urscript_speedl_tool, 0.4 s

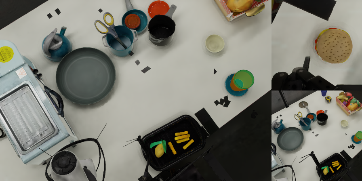R -236 1188 -76, -12 96 -24, -89 0 45, 88. Camera 1281, 0 97 23, 100 0 0

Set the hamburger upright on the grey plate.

speedl(in_tool([0.001, 0.000, 0.084, 0.00, 0.00, 0.00]), a=5)
rq_move(1)
